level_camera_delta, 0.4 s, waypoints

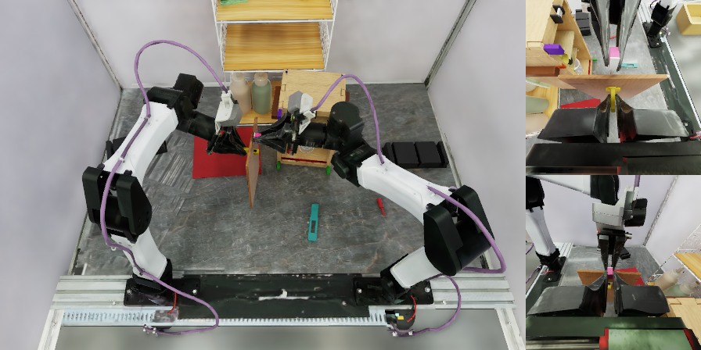R -24 659 485, -99 -5 13, 14 -11 98, 9. L -68 724 493, 90 42 -13, -14 0 -99, 8. Camera 955, -2 87 50, 100 3 0

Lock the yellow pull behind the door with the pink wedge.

R500521499498500498491 L500500500500499500492
